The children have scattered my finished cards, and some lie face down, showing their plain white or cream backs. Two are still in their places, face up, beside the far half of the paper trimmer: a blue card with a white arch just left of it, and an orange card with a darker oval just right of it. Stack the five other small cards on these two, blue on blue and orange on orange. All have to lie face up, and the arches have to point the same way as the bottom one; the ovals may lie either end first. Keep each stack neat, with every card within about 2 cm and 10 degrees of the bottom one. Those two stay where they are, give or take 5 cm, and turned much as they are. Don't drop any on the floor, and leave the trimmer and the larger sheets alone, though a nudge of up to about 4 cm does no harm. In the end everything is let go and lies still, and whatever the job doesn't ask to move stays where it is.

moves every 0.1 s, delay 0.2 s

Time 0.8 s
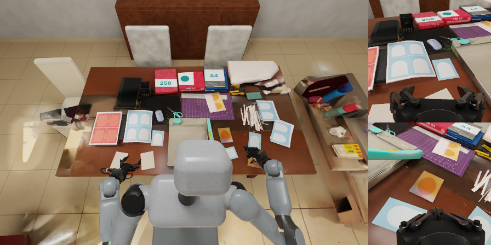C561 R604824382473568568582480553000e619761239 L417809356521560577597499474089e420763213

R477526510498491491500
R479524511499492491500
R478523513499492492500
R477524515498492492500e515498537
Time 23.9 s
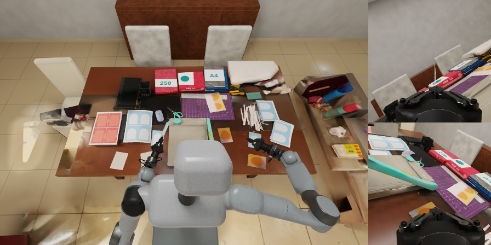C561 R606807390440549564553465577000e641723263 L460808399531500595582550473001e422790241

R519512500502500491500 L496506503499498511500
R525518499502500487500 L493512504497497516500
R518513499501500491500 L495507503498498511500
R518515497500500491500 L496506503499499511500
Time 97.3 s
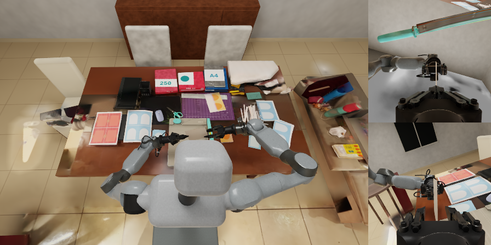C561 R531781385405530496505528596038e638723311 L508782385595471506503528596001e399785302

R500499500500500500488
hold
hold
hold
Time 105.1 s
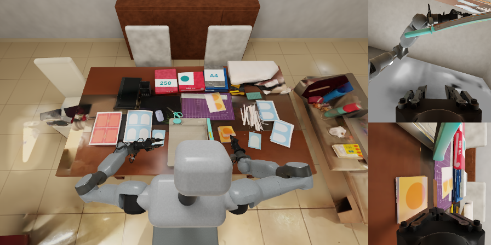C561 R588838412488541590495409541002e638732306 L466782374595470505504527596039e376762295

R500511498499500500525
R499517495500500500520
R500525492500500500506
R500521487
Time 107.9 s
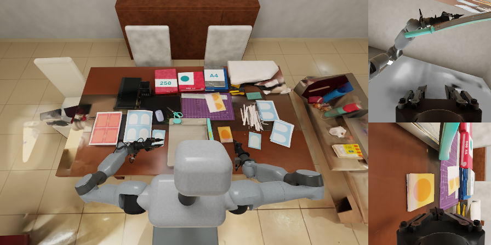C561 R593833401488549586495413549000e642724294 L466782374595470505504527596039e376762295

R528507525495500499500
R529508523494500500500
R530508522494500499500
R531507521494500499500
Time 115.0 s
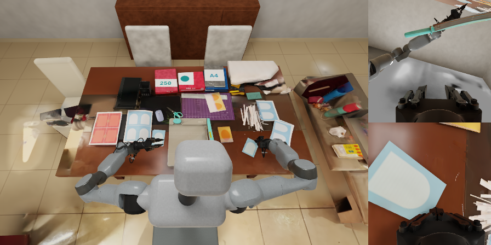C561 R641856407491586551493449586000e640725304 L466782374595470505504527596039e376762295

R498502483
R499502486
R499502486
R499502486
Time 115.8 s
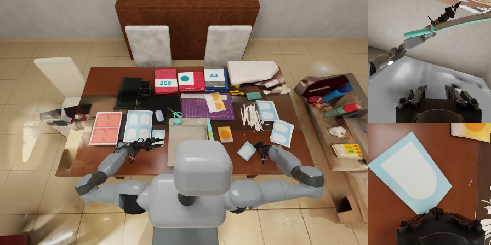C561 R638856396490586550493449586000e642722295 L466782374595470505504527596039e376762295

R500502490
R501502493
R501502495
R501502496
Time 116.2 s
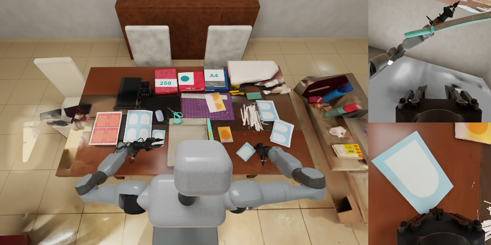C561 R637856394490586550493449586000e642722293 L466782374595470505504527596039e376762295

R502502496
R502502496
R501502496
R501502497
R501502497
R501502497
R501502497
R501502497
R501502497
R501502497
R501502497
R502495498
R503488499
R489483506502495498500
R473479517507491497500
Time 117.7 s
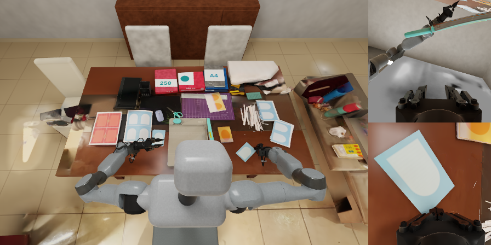C561 R638856392490587549493451587000e642721292 L466782374595470505504527596039e376762295

R474483517506493499500
R474489516506493499500
R471491518507492497500
R473493515505493498500
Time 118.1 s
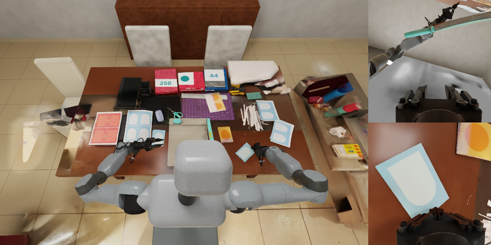C561 R630853394489585551483448584000e643721291 L466782374595470505504527596039e376762295

R471499514505493498500
R469503516507491496500
R471503511505492498500
R485505507502497500500
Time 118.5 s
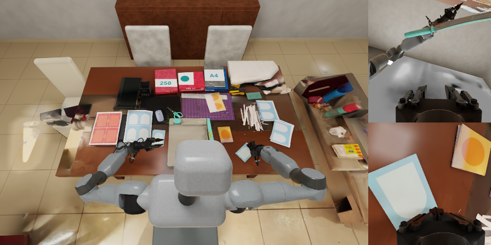C561 R621852398488582555471444577000e642722293 L466782374595470505504527596039e376762295

R497506506
R501507503496500499500
R504505500490500497500
R507502497492500498500
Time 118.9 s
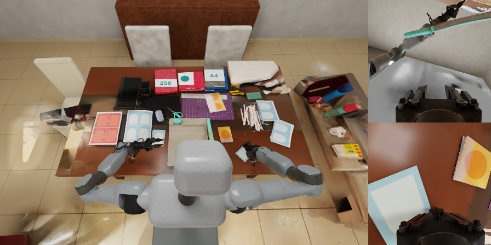C561 R616856399487582555467443576000e641723297 L466782374595470505504527596039e376762295

R510501492
R518502480
R524502471
R518502478
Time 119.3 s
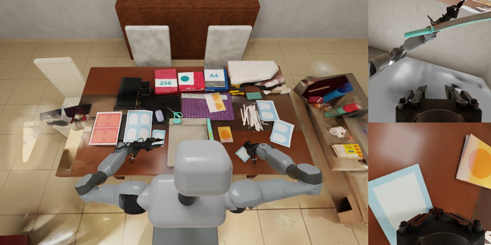C561 R618856398487586549466450579000e641723298 L466782374595470505504527596039e376762295

R515502479
R512502478
R514502476
R509502484
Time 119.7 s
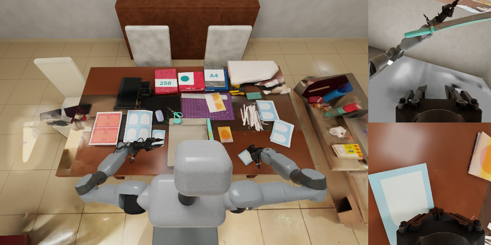C561 R623856390488586549466450579000e642721291 L466782374595470505504527596039e376762295

R508502486
R507502486
R507502486
R506502487
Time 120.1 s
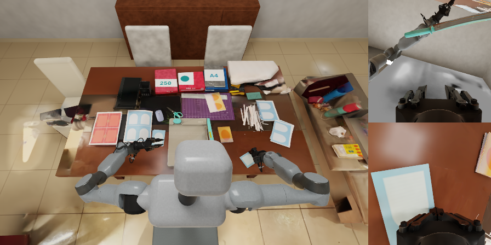C561 R626856385488586549466450579000e643720287 L466782374595470505504527596039e376762295

R505502488
R505502488
R505502489
R505503489
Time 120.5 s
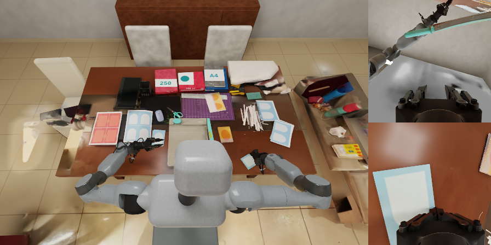C561 R628856381488586550466449579000e643719284 L466782374595470505504527596039e376762295

R504503491
R503503493
R502503494
R502503495
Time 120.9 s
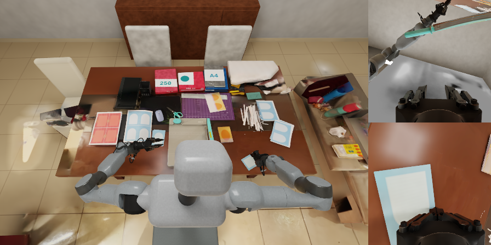C561 R628856379488586550466449579000e643718283 L466782374595470505504527596039e376762295

R502503495
R502503495
R502503495
R502503495
R502503495
R502503495
R502503495
R502503495
R502503495
R507503485
R513503475
R516503467
R517503464
R516503462
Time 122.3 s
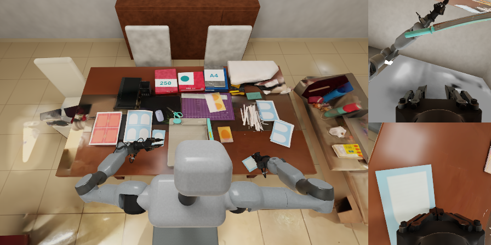C561 R630856376487586550466449579000e643717280 L466782374595470505504527596039e376762295

R516503462
R512503470
R508503479
R504496490
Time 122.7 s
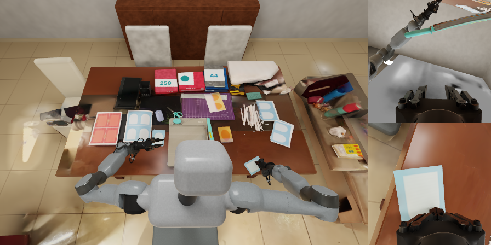C561 R634856364487586550466449579000e643714273 L466782374595470505504527596039e376762295

R502489495
R502483489507502502514
R502477485516504505512
R506486468516506506534
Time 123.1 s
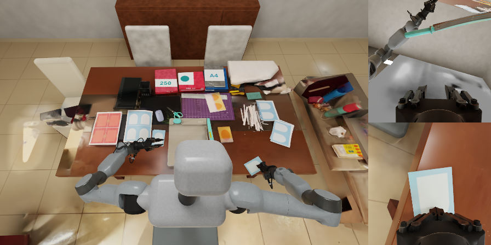C561 R636855357488588547466452581000e642713268 L466782374595470505504527596039e376762295

R507492464516506506527
R506497464516505506518
R506500464515505506505
R503501481508503504500e501510503
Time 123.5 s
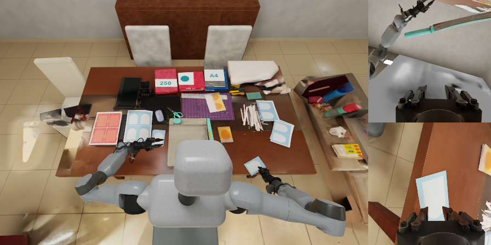C561 R636848347485570570476429566034e640709260 L466782374595470505504527596039e376762295

R501502486507501503500e502514507
R502495491512502504500
R503501483510502504500
R500501494507501502500
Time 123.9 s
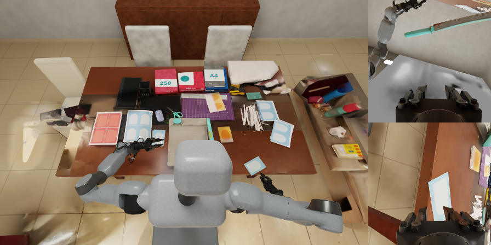C561 R637848336485558580484419556036e641713262 L466782374595470505504527596039e376762295

R500500501506501502500
R501497502508501503500
R503498498507502502500e490520459
R504498500507502501500e487518457
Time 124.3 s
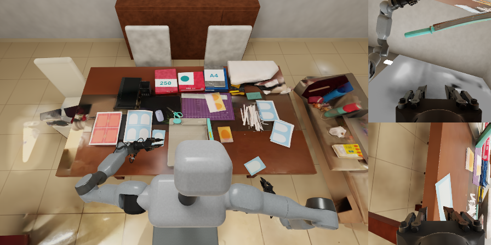C561 R637850330483551584488414550036e641720263 L466782374595470505504527596039e376762295

R507496502507503502500
R507497502506503502500
R504498501506502501500e487518472
R502498500506501501500e485518469
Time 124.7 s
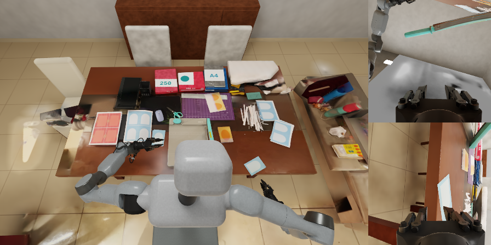C561 R637851327483546587490411545036e637725251 L466782374595470505504527596039e376762295

R506496503504503501500
R506495507503502500500
R503495508
R502496507
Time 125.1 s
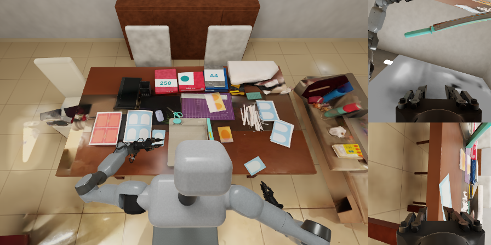C561 R637851325483542589492409542036e633731243 L466782374595470505504527596039e376762295

R502495507
R502495506
R502496505
R501498503
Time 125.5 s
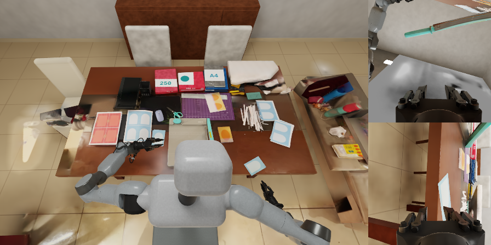C561 R637851326484542589492409541036e633731243 L466782374595470505504527596039e376762295

R501499502
hold
hold
hold
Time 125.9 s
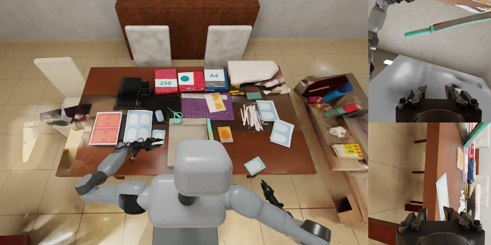C561 R638850327484541590492409540036e633730243 L466782374595470505504527596039e376762295

R498494513496501495465
R496487527492502490465
R490487523493499493475
R487494521492499493495
R491500525489501489500
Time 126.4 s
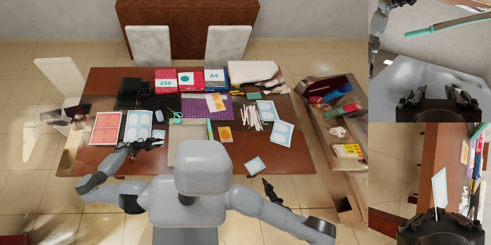C561 R639848332490546588487412545006e635724246 L466782374595470505504527596039e376762295

R488496524493499493500
R488498524493499494500
R492504526490500490500
R488498526494499493500
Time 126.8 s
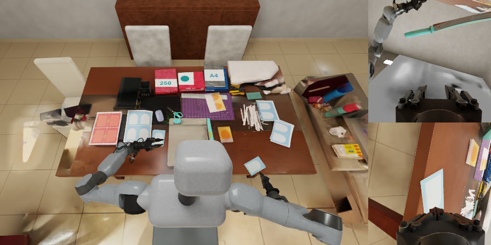C561 R636846343497558582476420556000e638715252 L466782374595470505504527596039e376762295

R487499526493499493500
R491505527489500490500
R487499528494499494500
R486499528494498494500
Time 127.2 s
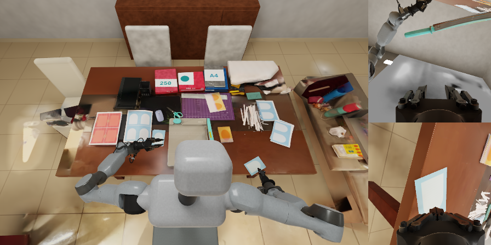C561 R635848352506568573467432566000e639713256 L466782374595470505504527596039e376762295

R490505528489499491500
R486499529493498494500
R484497529494498494500
R490499524491499492500
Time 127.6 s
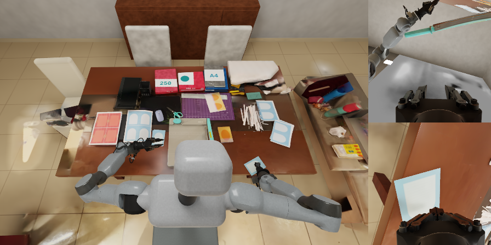C561 R633849361513575564461444573000e641714264 L466782374595470505504527596039e376762295

R485496530493498494500
R490503519497498497500
R494511506
R500515497
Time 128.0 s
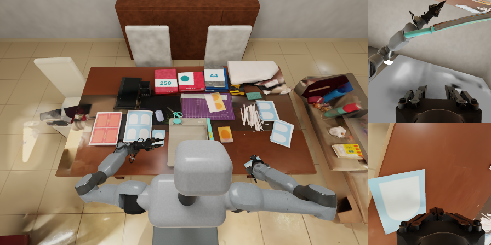C561 R629848372519581556456456578000e643717275 L466782374595470505504527596039e376762295

R500511495
R500509497
R500509498
R499509497
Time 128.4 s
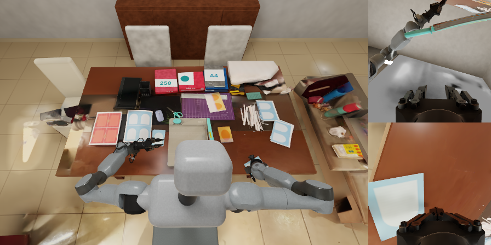C561 R628852373519580556455456578000e643718280 L466782374595470505504527596039e376762295

R499508497
R500508497
R500508497
R500508497
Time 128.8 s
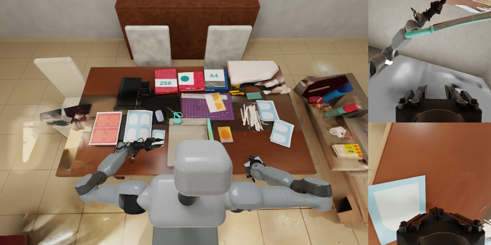C561 R628854373519580556455456578000e643719283 L466782374595470505504527596039e376762295

R499506498
R500504497
R500502497
R500502497
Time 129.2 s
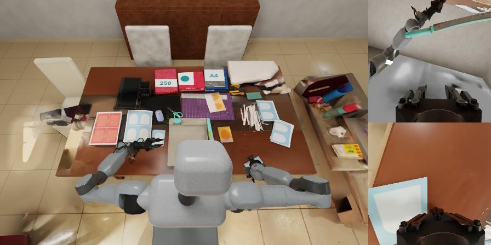C561 R628856373519580556455456578000e643719285 L466782374595470505504527596039e376762295

R500502497
R500502497
R500502497
R500502497
R500502497
R500502497
R500502497
R500502498
R500502498
R500502498
R500502498
R500502498
R500502498
R502502493494500502500
R504502489488500504500
R507502484491501503500
R510501481497501501500
